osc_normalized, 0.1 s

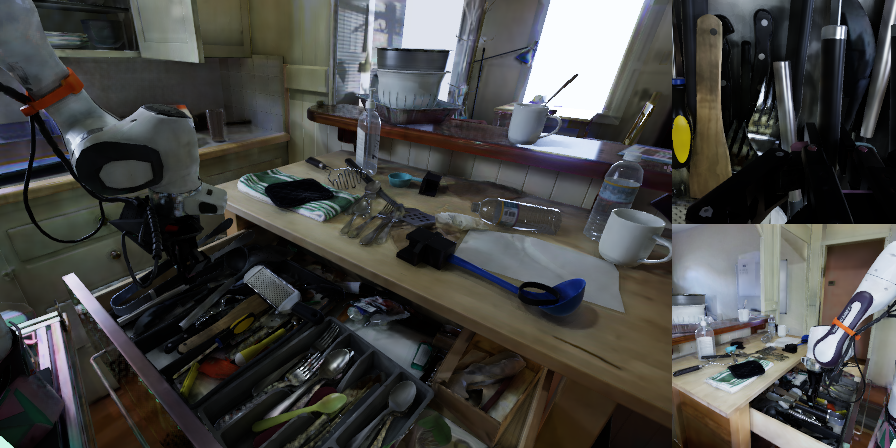R 307 105 -63, -5 13 -99, -24 96 13, 13. Camera 163 -533 367, 59 67 -46, 76 -65 3

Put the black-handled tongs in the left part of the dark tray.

[0.015, 0.034, -0.053, 0.001, -0.007, -0.032, 1.00]
